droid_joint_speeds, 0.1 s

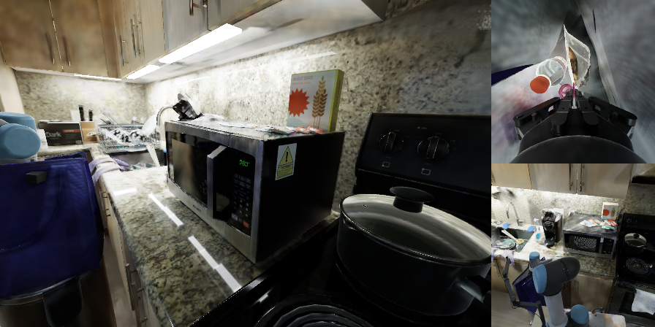R joints -146 -81 122 -128 -79 72, 278 402 5, -14 13 -98, -62 -78 -2, 5. Camera 353 -462 337, 71 66 -26, 69 -73 4

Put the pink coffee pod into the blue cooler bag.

[0.01, 0.18, 0.08, -0.25, 0.10, -0.01, 0.99]
